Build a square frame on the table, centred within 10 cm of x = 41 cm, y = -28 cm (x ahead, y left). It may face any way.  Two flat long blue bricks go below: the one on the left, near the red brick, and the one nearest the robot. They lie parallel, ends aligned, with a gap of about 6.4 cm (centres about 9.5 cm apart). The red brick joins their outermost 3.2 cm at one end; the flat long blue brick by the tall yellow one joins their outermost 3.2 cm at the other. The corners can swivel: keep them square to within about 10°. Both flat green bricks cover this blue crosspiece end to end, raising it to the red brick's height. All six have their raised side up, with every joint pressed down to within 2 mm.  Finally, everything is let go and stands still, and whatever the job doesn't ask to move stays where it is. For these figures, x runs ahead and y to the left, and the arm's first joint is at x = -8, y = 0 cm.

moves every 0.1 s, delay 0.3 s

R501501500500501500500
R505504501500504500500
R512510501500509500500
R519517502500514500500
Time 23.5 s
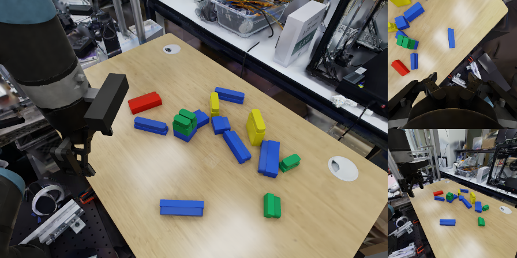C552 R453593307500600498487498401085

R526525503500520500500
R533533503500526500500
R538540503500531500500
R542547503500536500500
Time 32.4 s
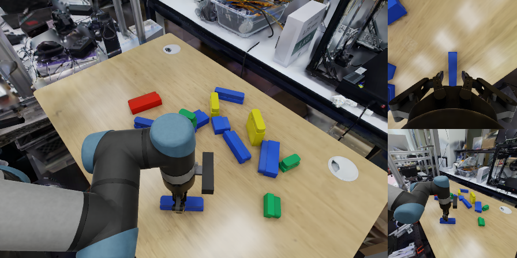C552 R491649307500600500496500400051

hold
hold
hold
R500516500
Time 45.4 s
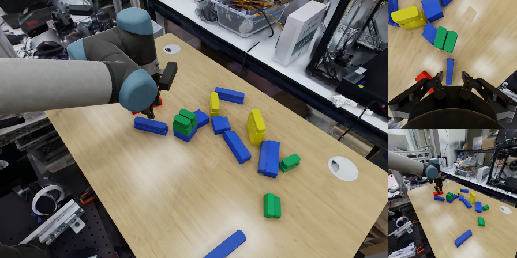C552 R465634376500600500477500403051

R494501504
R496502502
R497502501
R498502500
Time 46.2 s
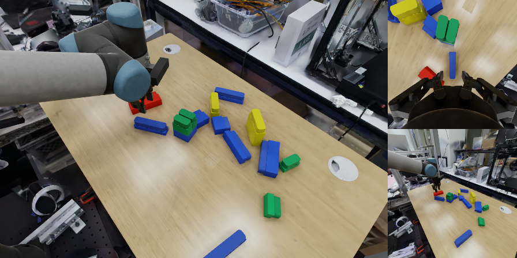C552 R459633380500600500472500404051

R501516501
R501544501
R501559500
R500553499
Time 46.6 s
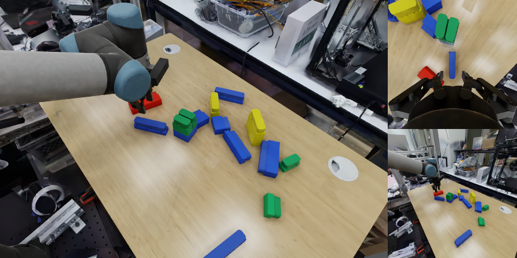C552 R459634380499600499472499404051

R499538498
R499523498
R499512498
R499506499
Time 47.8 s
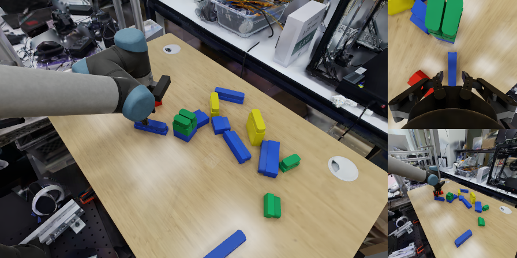C552 R459649380500600500472499404051

R499542502
R498556501
R498550501
R497536501
R498521500
R498511501
R498505501
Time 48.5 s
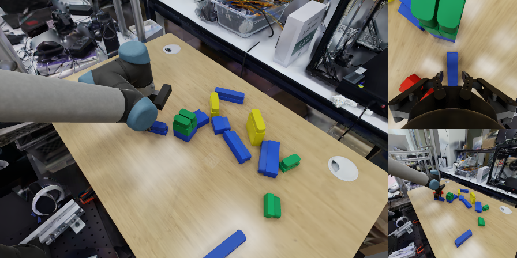C552 R459659380500600500472499404051

R499503501
hold
hold
hold
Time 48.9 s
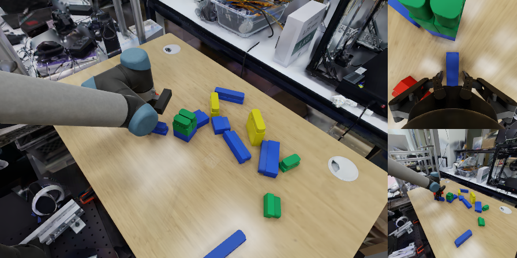C552 R459663380500600500472500404051

hold
hold
R500499500500500500460
R500499500500500500460
R500499500500500500460
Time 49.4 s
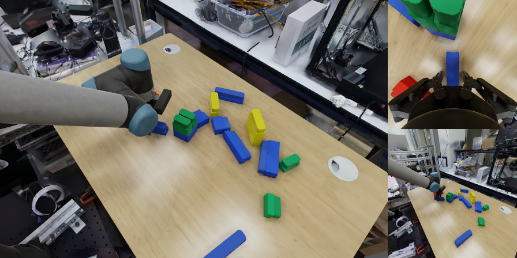C552 R459663380500600500472499404051

hold
R500499500500500500460
R500497499500500500471
R500497499500500500471
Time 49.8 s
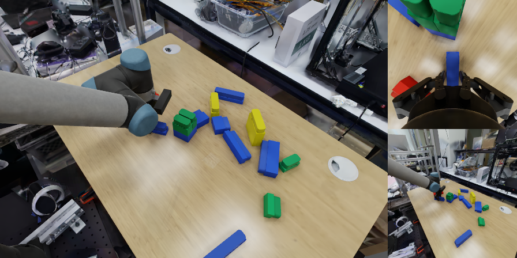C552 R459663380500600500472499404035

R500497499500500500471
R500497500
R500498500
R500498500
hold
R500484500
R500469500
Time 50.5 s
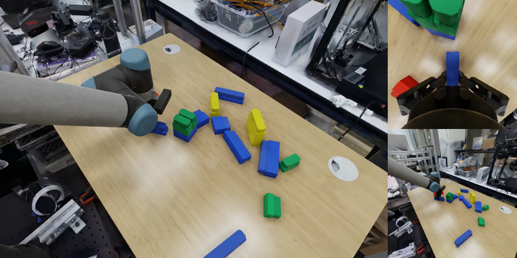C552 R459663380499600499472499404029

R506454490
R512443480
R517436471
R521433464
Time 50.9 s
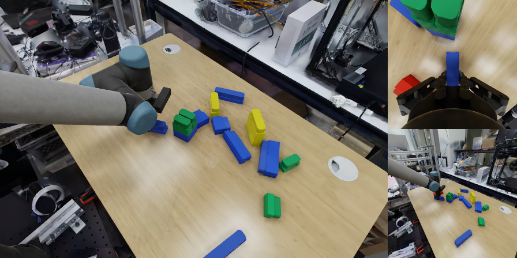C552 R458660380499600499472499404029

R523431461
R524430459
R518446468
R513463478
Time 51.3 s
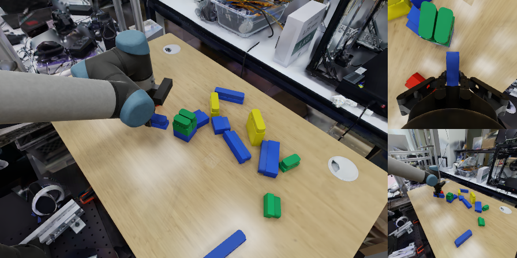C552 R462645374499600499472499404029

R508479488
R505489494
R503495498
R502497499
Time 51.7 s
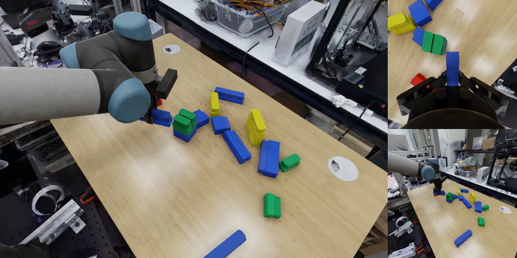C552 R466632366499600499472499404029

R502498500
hold
hold
hold
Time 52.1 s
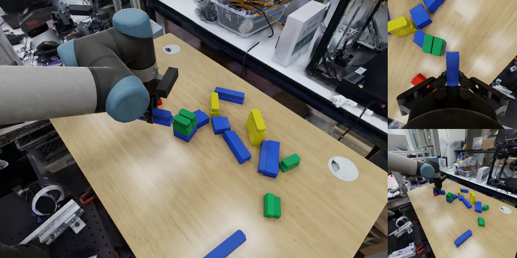C552 R467630365499600499472499404029

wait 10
R501502499
R505504496500498500490
R510507491500496500490
R517510484500493500490
R524515476500489500490
R530518468500486500490
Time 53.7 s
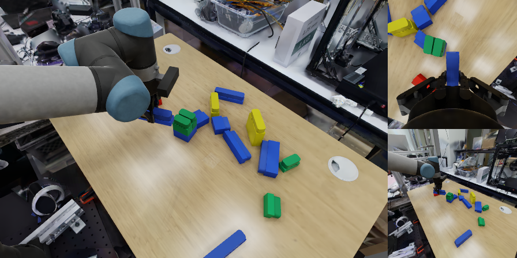C552 R468630365500600500472500404029

R536522461500484500490
R539525454500481500490
R542528447500479500490
R543530441500477500490
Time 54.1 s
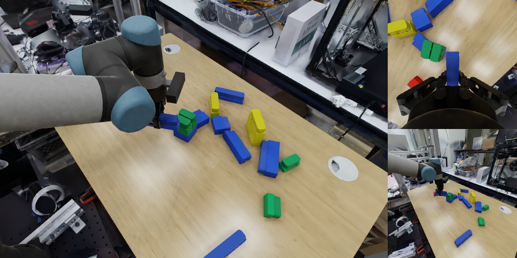C552 R473633360500600500480500402029

R543532436500476500490
R542533432500475500490
R540533429500475500490
R537533427500474501490
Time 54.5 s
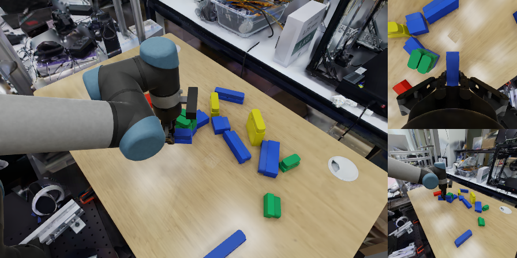C552 R483639349500600500497500400029

R534533426500474501490
R530532426500475501490
R526531427500476500490
R521529430500477500490
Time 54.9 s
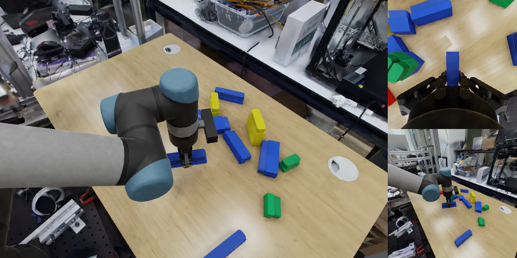C552 R494646332500600500518500402029

R517527434500478500490
R513524440500480500490
R510521446500482501490
R507518454500485501490
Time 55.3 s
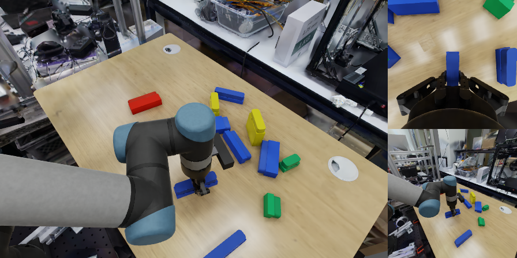C552 R501654315500600500537500407029

R504515463500488501490
R502511473500491500490
R501507482500494500490
R500505489500497500490
